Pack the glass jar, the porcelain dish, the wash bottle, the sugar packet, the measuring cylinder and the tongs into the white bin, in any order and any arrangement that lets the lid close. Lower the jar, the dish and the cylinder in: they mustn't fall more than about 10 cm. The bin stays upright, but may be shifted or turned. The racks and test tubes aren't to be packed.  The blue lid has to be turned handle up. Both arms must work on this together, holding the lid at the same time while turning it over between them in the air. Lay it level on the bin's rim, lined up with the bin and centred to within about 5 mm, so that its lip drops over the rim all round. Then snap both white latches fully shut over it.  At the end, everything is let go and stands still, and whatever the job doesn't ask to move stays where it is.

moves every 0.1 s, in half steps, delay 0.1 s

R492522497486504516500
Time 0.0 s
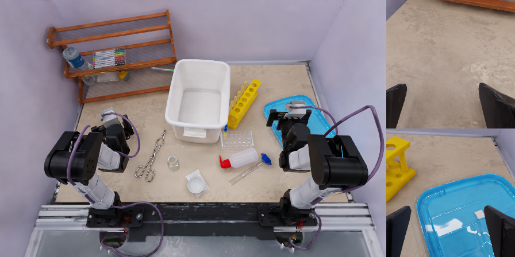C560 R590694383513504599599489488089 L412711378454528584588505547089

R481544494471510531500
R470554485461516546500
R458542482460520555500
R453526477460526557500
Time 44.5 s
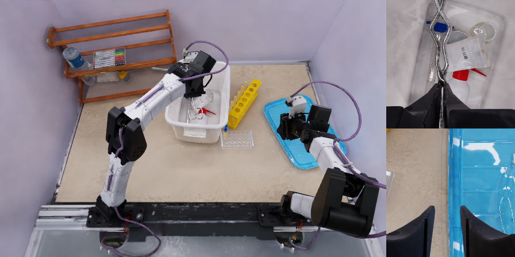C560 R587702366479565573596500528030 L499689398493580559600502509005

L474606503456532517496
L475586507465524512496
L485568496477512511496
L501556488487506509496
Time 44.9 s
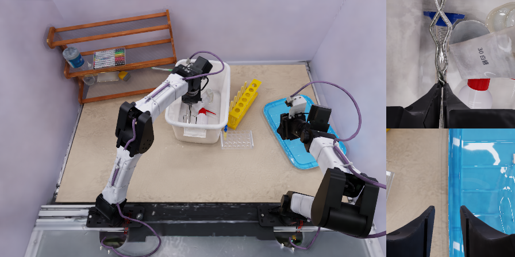C560 R587702366479565573596500528030 L494703401493588547600509499005

L504530485491504507496
L504514485493504507496
L502512486493504507530
L500514486493502507530
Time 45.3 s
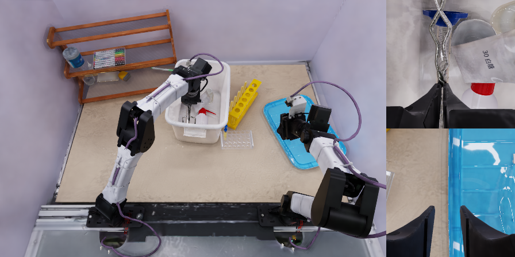C560 R587702366479565573596500528030 L495704401493588546600509498007

L500514486493502507526
L500514486493502507500
L500512486493502507500
L501514488493502507500
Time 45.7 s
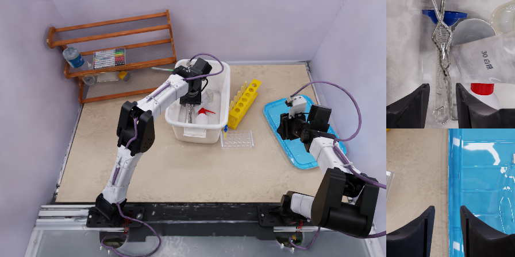C560 R587702366479565573596500528030 L495704401493588546600509498033

L499514488493502507500
L495500487494502505500
L491482487498500502500
L492444483
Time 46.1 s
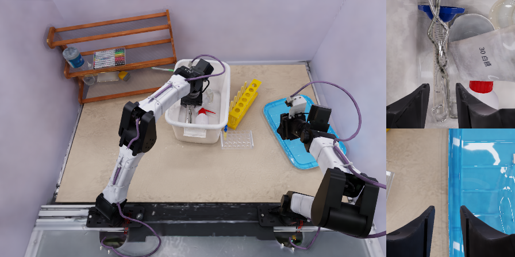C560 R587702366479565573596500528030 L495705399491589544599511497033

L493414475506502497500
L510366465517502494500
L523330455527502491500
R503494506504500498500 L553300448543502485500
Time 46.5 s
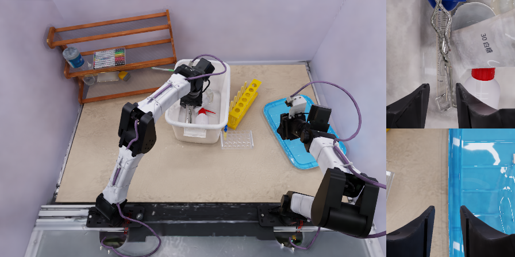C560 R587702366479565573596500528030 L496698395491589545599513495033

R503490512508500497500 L576290443552500482500
R502512520510500497500 L600304439559500473514
R501536528514498497500 L616322439561500467514
R500562522510500497500 L614376439551500468513
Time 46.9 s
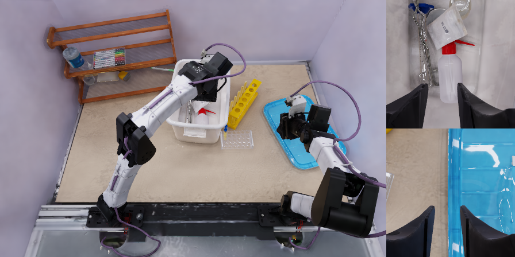C560 R587703368478564574596499529030 L514672384502576565599506490047

R502576514506502497500 L613412446545500467500
R503558510508502497500 L589458466535498470500
R507542511510504497500 L566492481527498473500
R509528509508504497500 L532526499518496480500
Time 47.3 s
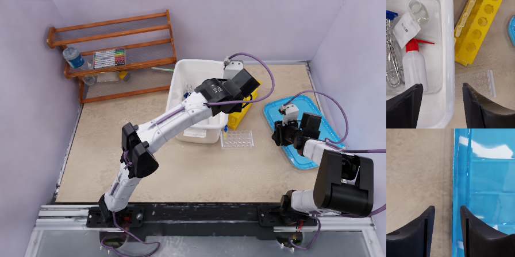C560 R585717366477567571595501530030 L531670373512566574599500484050

R509522505506504497500 L513540511514494482500
R506518499 L500540514511494487500
R503518490498504500500 L494536515507494491500
R502518486494504501500 L494506515507494491460
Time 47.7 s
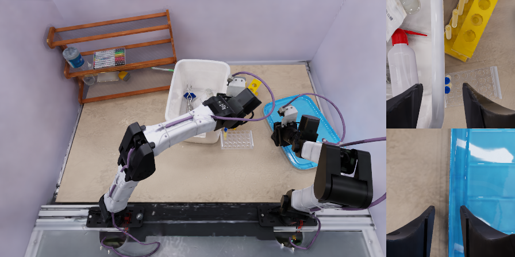C560 R586718368478563574595499530030 L531685372509567574599503484045

R502518486492504501500 L494484515505494493460
R502518486492504501469 L495466513507496489468
R502518486492504501469 L497460506507498487488
R502518486492504503480 L498456500506504483490
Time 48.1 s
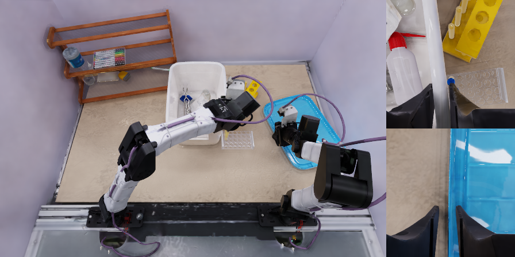C560 R586718368478563575595498530002 L531685372509566574599504485018

R500518484492504503500 L501452494508512481490
R500514484490504503500 L494452479508522481490
R500510482486504503500 L488452465510532481490
R495488472481502506498 L461454458510540481490
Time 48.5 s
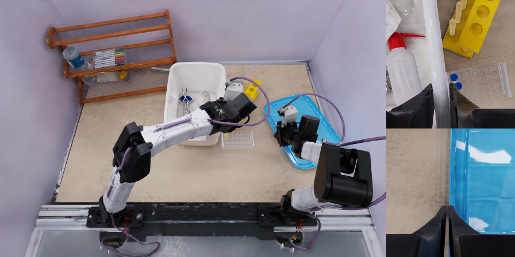C560 R586718368478563575596498530002 L528685369514566574597503478018

R492468463477502509498 L441456454510546483490
R480428462479500510498 L427460456508552483490
R468394467483496514498 L423464458508554485490
R458362486494490515498 L420468468508556485490
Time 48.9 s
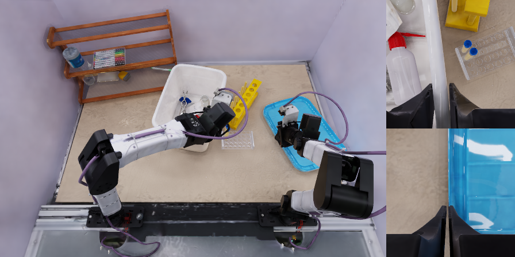C560 R585713363477569568596504529002 L515685359530567568590503456018

R448344502502484516498 L421470474509558487490
R439340515511472511498 L413480475505560489490
R434338523517464504498 L409490474501562492490
R428342526522456502498 L411492477503564492490
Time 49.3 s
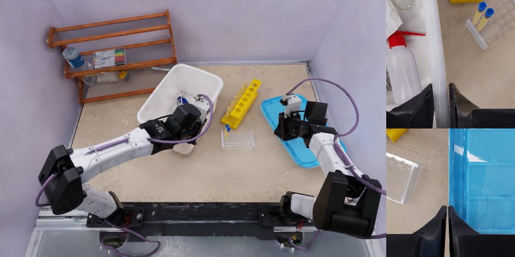C560 R576693363466570562592513537002 L496684354547568556575502434017

R426344526528452497498 L416492483503564492490
R425352528530446495498 L423486494505558489490
R421360529531444493498 L428482504507552489490
R423378530529444493498 L439486511507542491490
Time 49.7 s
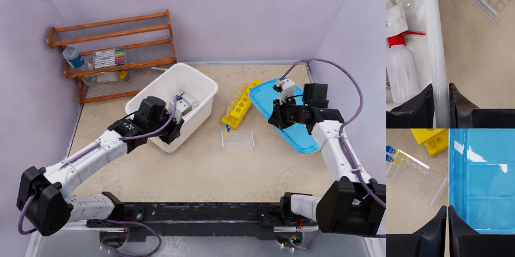C560 R565677366453568557582510557002 L481683356558568544561500421017

R427394528529448493498 L445490514507534491490
R441412527528458495498 L461488514507522491490
R453420527528466497498 L474484517507512491490
R471430525528476499498 L491482513507508491490
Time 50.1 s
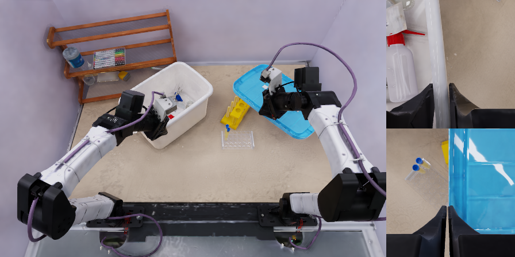C560 R557672368445568549571508570002 L473684358561568540554500416017

R482434522528482499498 L499480512507506491490
R488436521528486501498 L503480512507504489490
R488438521528488501498 L505480511507502489490
R488436523528488501498 L507480511507502489490
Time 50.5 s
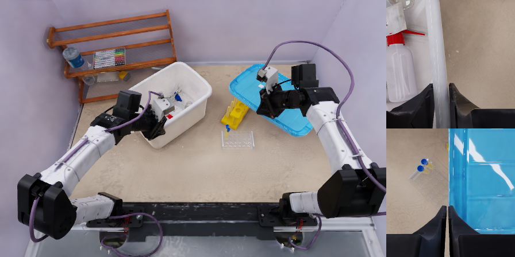C560 R556671368444568547570508571002 L472684358562568539553500415017

R489436525528488501498 L507480511507502489490
R490440523526490501498 L507480511507502489490
R492458515520492502498 L507480511507502491490
R495478509512496501498 L509482509505502491490
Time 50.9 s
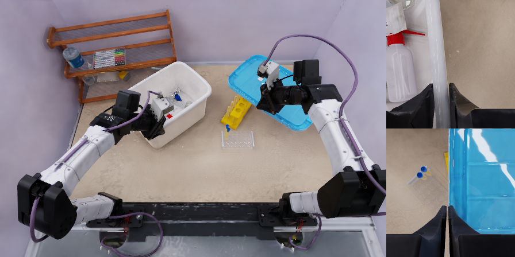C560 R555665370442563551567502575002 L472684358562568539554500416017

R498488504508498501499 L511482507505502491490
R500490502506500499498 L511484507505502493490
R500492502 L511484507505502493490
R502496500 L511486505505504493490
